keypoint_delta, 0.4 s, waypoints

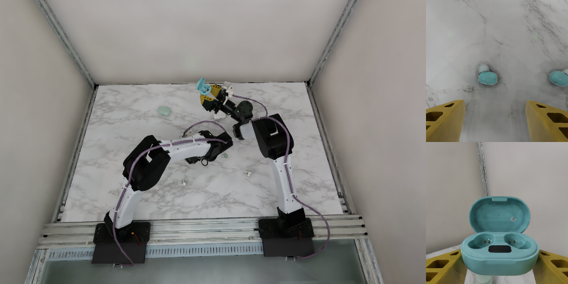R -24 747 667, -84 -29 46, 45 11 89, 58. L -85 899 474, -45 75 48, 71 -4 71, 53. Camera 938, 1 87 50, 100 -1 0

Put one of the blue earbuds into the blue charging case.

R500500500518504536482495464 L496507497490493506484486499
